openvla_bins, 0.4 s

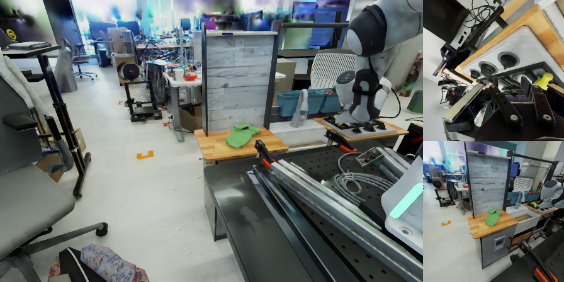R 728 -99 1055, 59 44 68, -75 0 66, 42. Camera 497, 0 -87 -49

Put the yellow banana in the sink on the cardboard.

100 123 139 147 130 152 127
